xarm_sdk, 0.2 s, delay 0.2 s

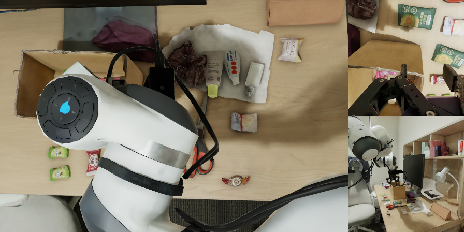R 608 310 180, 13 7 -99, -98 15 -12, 55. Camera 469 132 868, 19 12 -97, -14 -98 -15
arm.set_servo_cartesian([607.7, 309.7, 179.8, -173.2, 5.3, -97.9])
arm.set_gripper_position(532)

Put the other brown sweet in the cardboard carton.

arm.set_servo_cartesian([563.9, 259.5, 159.5, -174.8, 4.6, -99.1])
arm.set_gripper_position(419)
